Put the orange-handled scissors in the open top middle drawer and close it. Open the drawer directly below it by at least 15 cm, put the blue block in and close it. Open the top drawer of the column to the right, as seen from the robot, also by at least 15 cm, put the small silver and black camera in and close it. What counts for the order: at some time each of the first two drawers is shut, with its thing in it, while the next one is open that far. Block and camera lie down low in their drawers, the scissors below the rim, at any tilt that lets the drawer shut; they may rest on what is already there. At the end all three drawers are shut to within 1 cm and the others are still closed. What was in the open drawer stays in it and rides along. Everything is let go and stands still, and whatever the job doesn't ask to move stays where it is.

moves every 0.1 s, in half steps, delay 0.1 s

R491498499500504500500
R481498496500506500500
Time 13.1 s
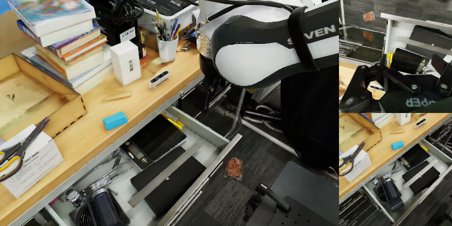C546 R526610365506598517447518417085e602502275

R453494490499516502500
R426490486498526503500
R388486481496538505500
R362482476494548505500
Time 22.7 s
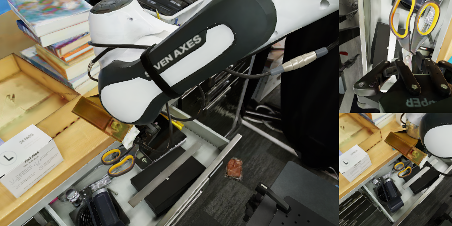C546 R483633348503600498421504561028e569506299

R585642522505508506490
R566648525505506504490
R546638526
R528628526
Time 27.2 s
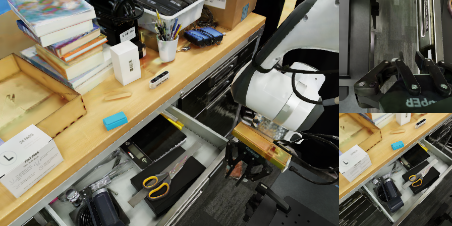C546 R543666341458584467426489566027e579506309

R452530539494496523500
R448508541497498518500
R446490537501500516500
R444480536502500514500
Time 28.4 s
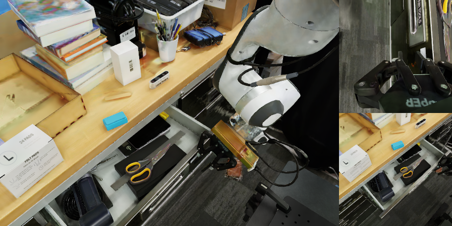C546 R521675360439577484433460562027e565517325

R375490612557510531500
R371488614557512531500
R370486616555512533500
R370486616555512533500
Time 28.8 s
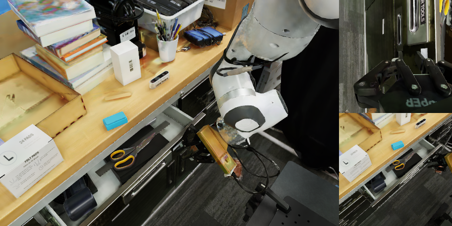C546 R507677372429570506443438554027e560522329

R381482607546510528500
R393480598538508523500
R413478580528504516500
R430474570522502511500
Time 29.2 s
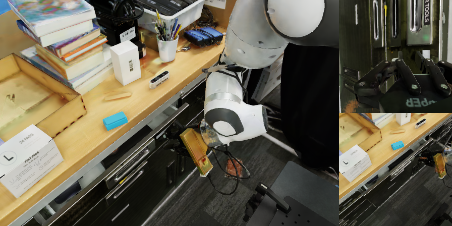C546 R493678383423560521453424544027e554529333

R443470558517500507500
R453468552514502508500
R464468540513502507500
R473468534511502505500
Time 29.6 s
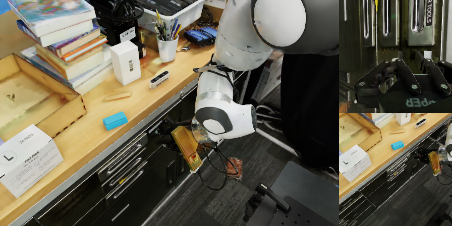C546 R487679389421557523455421541027e551532334

R488466521509502504500
R500466510509502504500
R500466510509502504500
R500466510509502504500
R497464510509502504500
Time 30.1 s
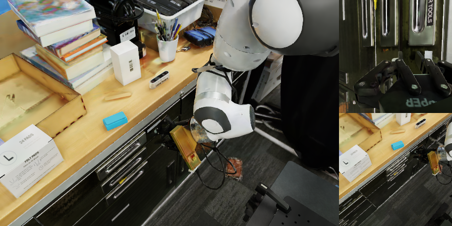C546 R486679389421557523455421541027e551533335

R497464510511502505500
R496464512511502505500
R497464510509502504500
R498466506508502503500
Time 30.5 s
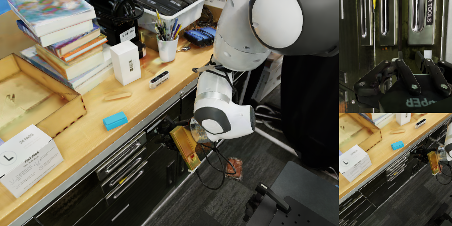C546 R486679390421556525456420540027e551533335

R498470506506500502500
R495476504
R496484502
R496494502
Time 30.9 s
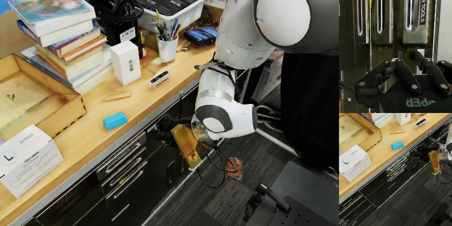C546 R486675390421555526456419538027e551531333

R496500502
R496504502
R496504502
R496504502
R496504502
R496504502
R496504502
R496504502
R496504502
R496504502
R500504493
R503504482
R508508459
R512512432499500502500
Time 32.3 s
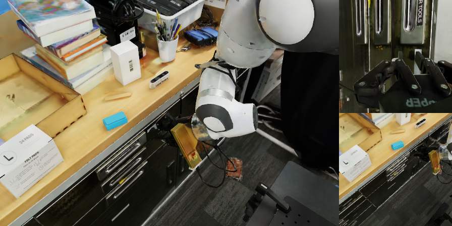C546 R486674390421554527457418538027e551530332

R497536402498494506500
R487560382497490508500
R465590371496486509500
R450616368495484511500
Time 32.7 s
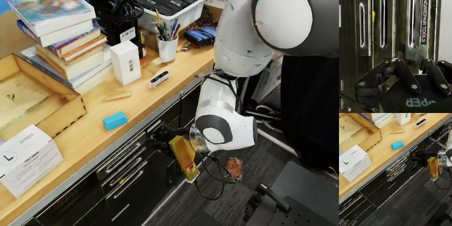C546 R482677379417551524459416536027e549532332

R440626375495484511500
R436628387496484509500
R435610419498488506500
R437588444499492504500
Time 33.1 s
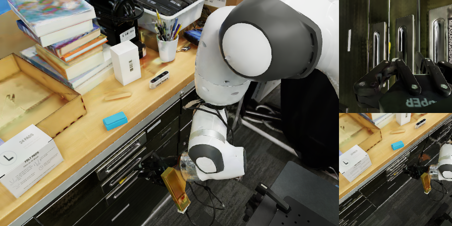C546 R472691360412545516462414534027e540543334

R448562473e475564517
R462542487e489544515
R485528497
R503524500498502496500
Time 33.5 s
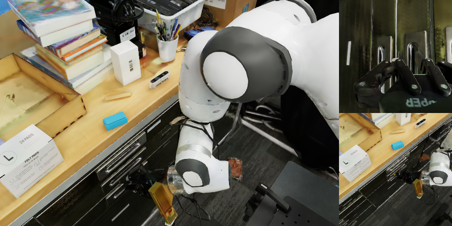C546 R461697355410542513464412532027e535553335

R516524499497504493500
R520524497496504492500
R521524495496502492500
R519524494496502492500
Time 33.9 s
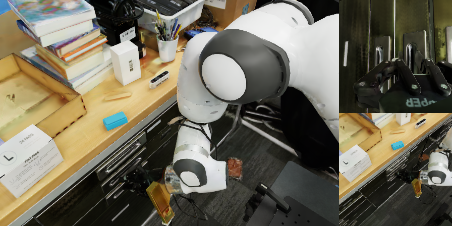C546 R460698356410541514464412532027e534554335

R516518495496502495500
R511512495
R507506497
hold
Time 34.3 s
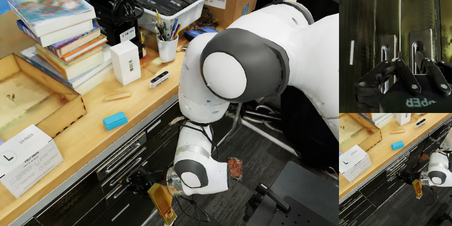C546 R462700355411544514463414534027e535554336

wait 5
R488500506
R479504512
R473508517
R469514519
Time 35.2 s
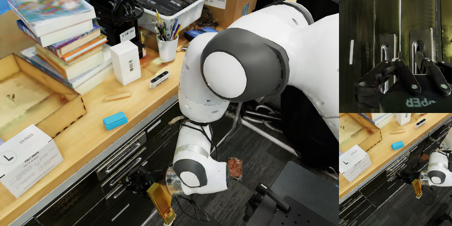C546 R461700356411544514463413533027e535555337

R469518519
R472520519
R475520514e497526510
R475516514e499524509
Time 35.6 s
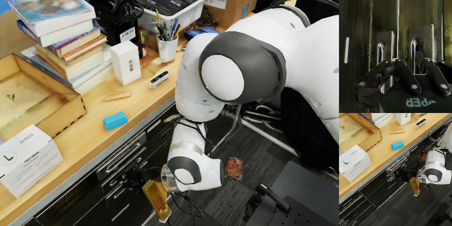C546 R458701360412544515462413532027e535557337

R477512511
R483510510
R488510506
R490510503
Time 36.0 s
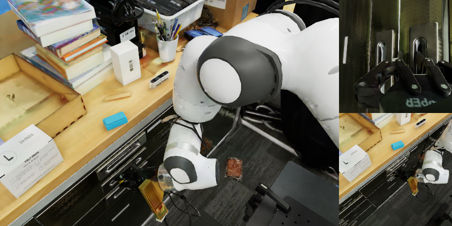C546 R456703361412545515462413532027e534559338

R493510503
R494512501
R494516501e508522516
R494522501e507526517
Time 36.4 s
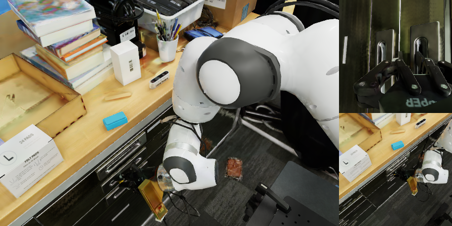C546 R456704361412545515462413532027e534559338

R494530501
R497536500
R501544496
R506552492
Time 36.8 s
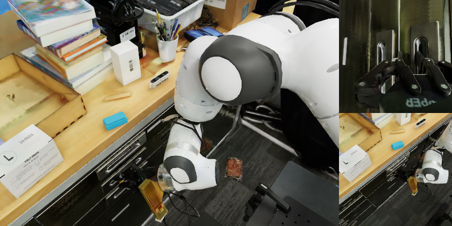C546 R456704361411544514463413533028e536560339

R515558483
R524564478
R536566467e505552524
R547570455e508548523
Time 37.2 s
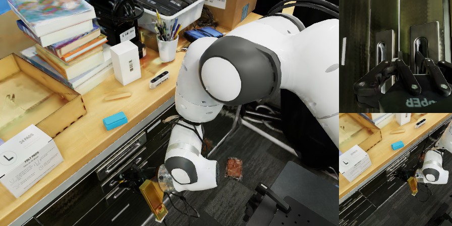C546 R456704361410542515464412532028e536561340

R565570441496498495500
R581568425496498492500
R600568409494496491500
R593568416494496488500
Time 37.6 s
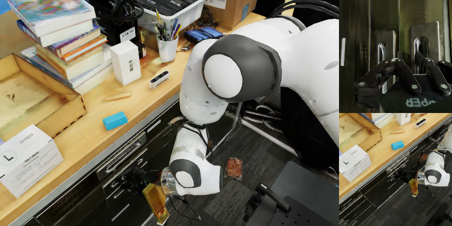C546 R458704359409538516468410531028e538562342

R601568408492496487500
R604568407492496484500e513526519
R599548411490496483500e515506516
R593528416490496483500
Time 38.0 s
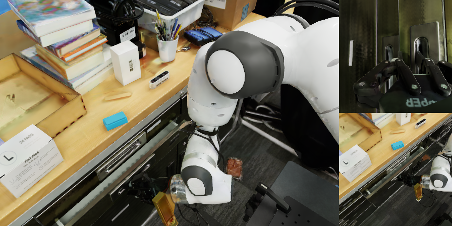C546 R464704353409537517469410530028e539561344

R583512427490496483500
R571496436492496487500
R570476437494496488500
R567456438494496491500
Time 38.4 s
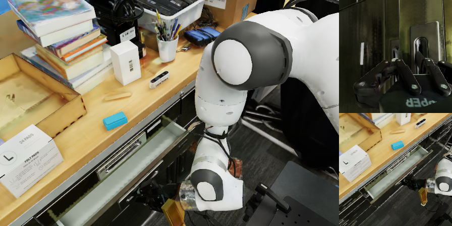C546 R472704346410541516466412532028e542558345

R557428445484486491500
R543402457476478492500e552382473
R526386482465476487508
R516380499458478480508
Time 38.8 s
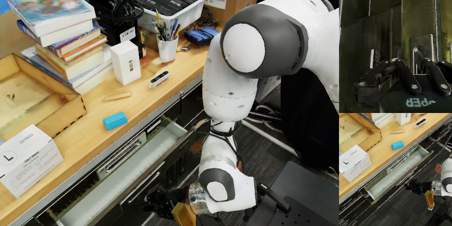C546 R478699338411546505459416536029e545550343

R499392512456484473517
R484406515455488470511
R477434515459492471517
R473460513464496474509
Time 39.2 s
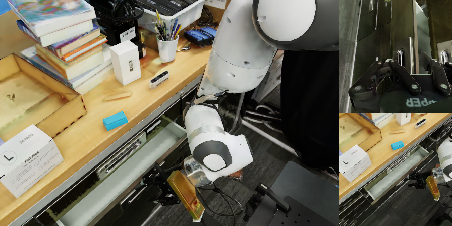C546 R477685341418556487445431547047e551535337

R479484509470498476508
R483498503474500481500
R488502496481500486500
R488504496481502486500
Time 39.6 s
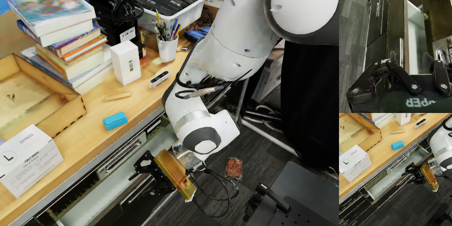C546 R474681345425563478437444554056e552531334

R488506496480500483500
R485506497480500480500
R481506499478500479500
R482506494482502484500
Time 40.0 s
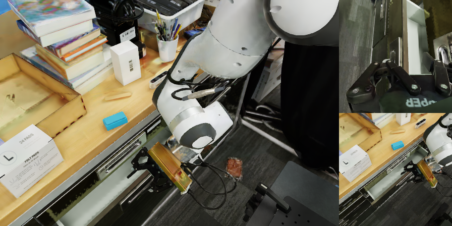C546 R473681346430566473433453558056e552531334

R487508491487502488500
R495510486490502493500
R499512484492500494500
R501512486492500497500
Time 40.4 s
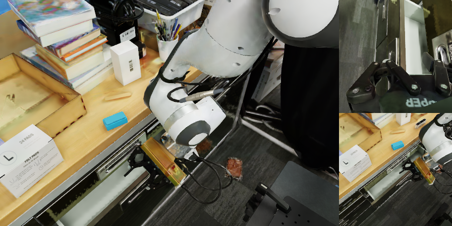C546 R471680347432568472432456559056e551531333

R499510487492500497500
R498508489494500498500
R497506493
R498502496
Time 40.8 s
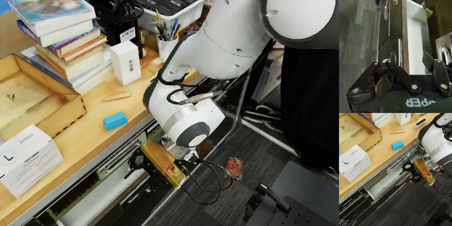C546 R471682345433568470432459560056e550532333

hold
hold
R499496502
R500496500
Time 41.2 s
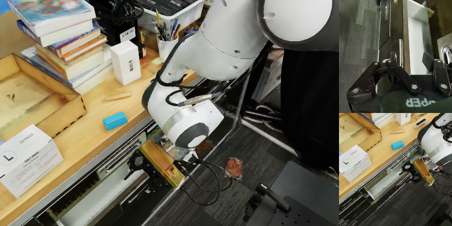C546 R471682345433568470431460561056e549532333

R498496499
R500496497
hold
hold
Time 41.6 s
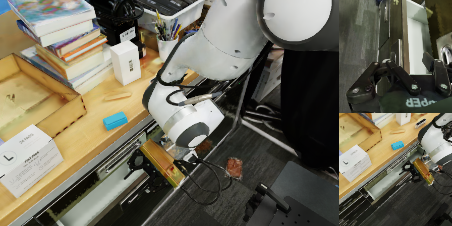C546 R471682345433568470432460561056e549533333

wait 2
R499508502
R498518503500500497500
R493542507
R487566511498500496500
R485580514496500495500
R485588514496500495500
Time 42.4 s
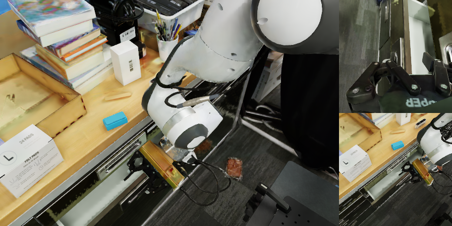C546 R471686345433568469431460561056e548535335

R494572505
R502552497
R513530489
R519514484
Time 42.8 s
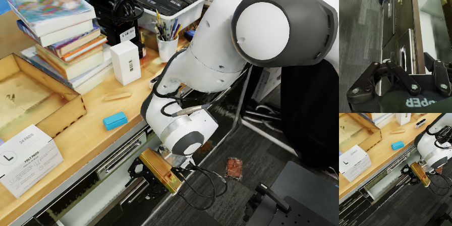C546 R471695345435568467430463562056e545542338

R539504469500500490500
R561502450496502482500
R588498426489502470500
R611496405488502459500
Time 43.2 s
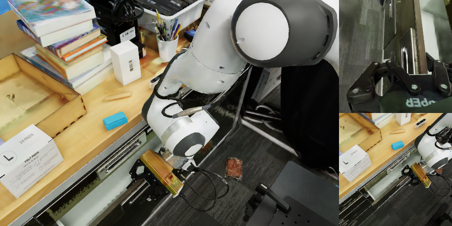C546 R473695344436569467430465563056e545542338

R619494396488500455500
R621492395488500455500
R602492411490500463500
R582492428492498470500
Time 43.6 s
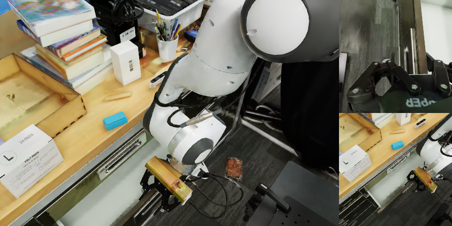C546 R485695333447576463427482566056e545536333

R554488455497498480500
R531486478499498487500
R516482495501500491500
R506480502502500494500
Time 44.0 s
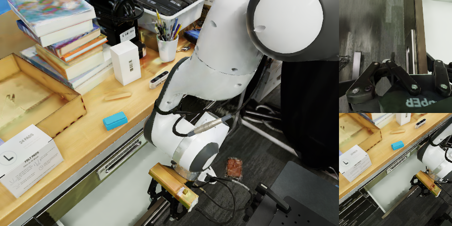C546 R490694327454579459425491566056e545533330

R508480503504500495500
R508482503
R509486501
R512488501
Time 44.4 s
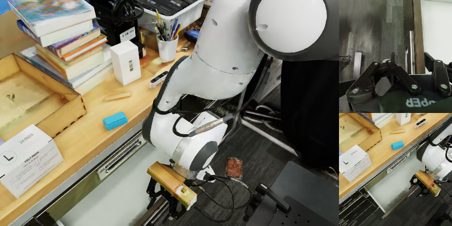C546 R490693327455579459425491566056e546533330

R512488501
R510488503
R506490502
R503494500
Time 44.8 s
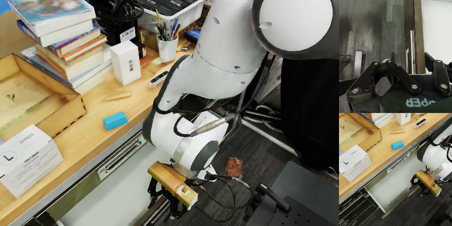C546 R491692328456580460425491566056e546531329

hold
hold
R500504500
R500504500
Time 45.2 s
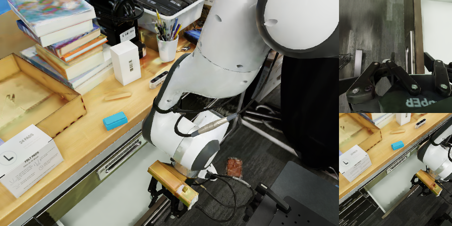C546 R491691327456581461425491566056e546530328

R500504500
R500504500
R500504500
R500504500
R500504500
R500504500
R500496500499500494500
R500486500499500492500
R500456500500500480500
R502428501502500470500
R491384516501502464508
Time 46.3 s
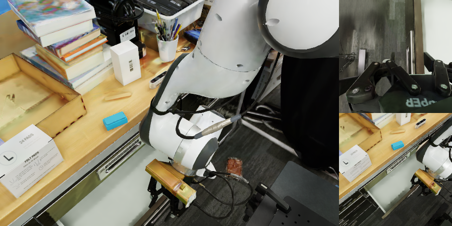C546 R492690328461583459425497566056e547529326

R482348529501506464508
R469322547498510472511
R466310557492514480505
R468312565489514485509
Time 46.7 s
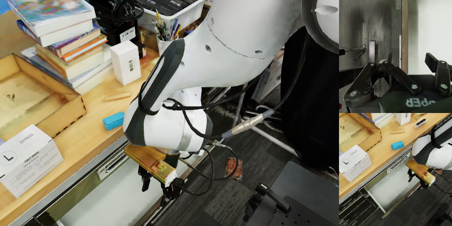C546 R488673333476589461426510567067e551519315

R466318574486514485505
R460326580488514486509
R452334584491514486505
R445346593495514489508
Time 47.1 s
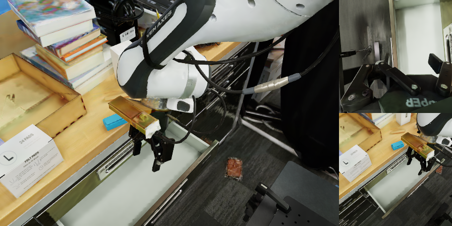C546 R483647346480589460433517572077e561511309

R441356603500516490500
R440390614510516497500
R441420620516518502500
R443462617523516506500
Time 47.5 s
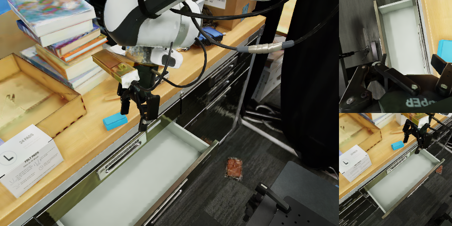C546 R475626362478591466441516579084e564510309

R444492612526516509500
R447524587523512506500
R452542559516508505500
R459546532509502501500
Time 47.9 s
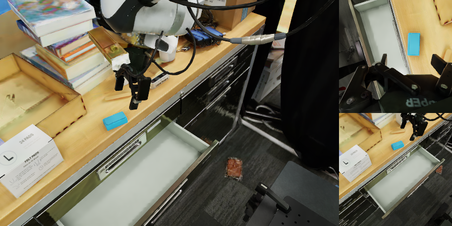C546 R469623376472594479448503585084e562511310

R464542516
R471524509
R475510507
R478500506
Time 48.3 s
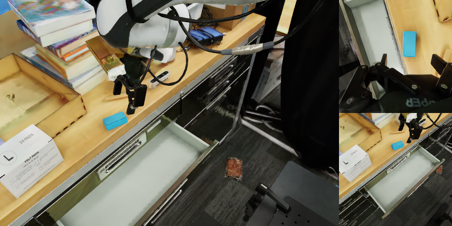C546 R467630378472594482448501586084e558513312

R480496508
R480496508
R484498505
R489502502
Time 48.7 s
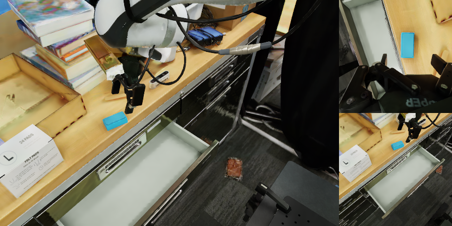C546 R465629379472594483448500586084e558514313

R493504500
hold
hold
R504498498
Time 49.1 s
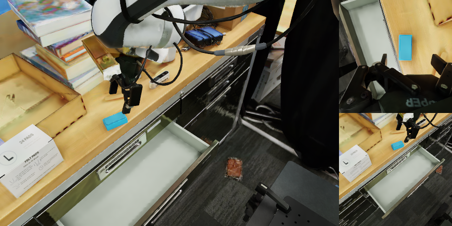C546 R464630379471594483449500586084e556515313

R504496498
R505496496
R504496495
R504496495
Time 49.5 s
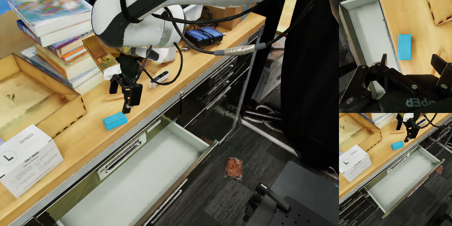C546 R464630380471594482448500586084e556515313

R502496497
R502496497
R502496497
R500506497
